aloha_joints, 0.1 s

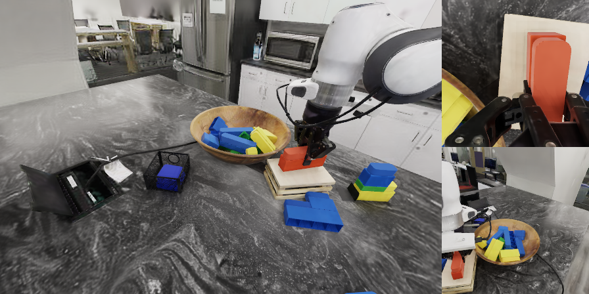R joints 11 -11 -10 -140 -2 129 -45, 456 8 99, 0 0 -100, -73 68 0, 29. Camera 427 496 428, 43 -69 -58, -83 -56 4
[0.194, -0.200, -0.175, -2.452, -0.037, 2.255, -0.790, 0.33]

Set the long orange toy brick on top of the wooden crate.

[0.194, -0.192, -0.174, -2.458, -0.036, 2.272, -0.789, 0.00]
